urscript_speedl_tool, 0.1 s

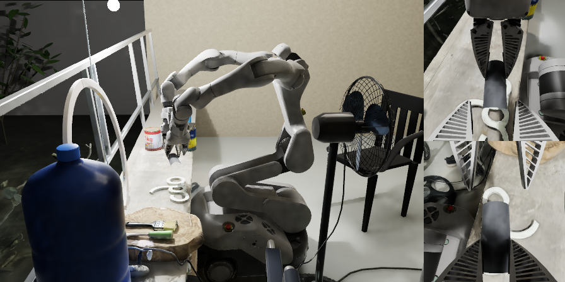R -191 716 1753, 10 91 -41, -97 0 -24, 42. L -171 669 1662, -16 83 54, 96 0 27, 68. Camera 877, 0 34 94, 100 0 0

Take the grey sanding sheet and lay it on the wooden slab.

speedl(in_tool([0.000, 0.000, 0.000, 0.00, 0.00, 0.00]), a=5) # right
rq_move(175) # right
speedl(in_tool([0.020, 0.007, 0.012, -0.08, 0.00, 0.09]), a=5) # left
rq_move(106) # left
